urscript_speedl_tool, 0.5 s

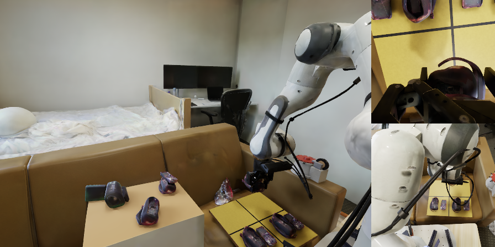R 361 561 769, -2 100 -3, -95 -3 -32, 72. Camera 776, 0 28 96, 100 0 0

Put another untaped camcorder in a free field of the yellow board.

speedl(in_tool([0.010, -0.043, 0.113, 0.00, -0.01, 0.03]), a=5)
rq_move(159)
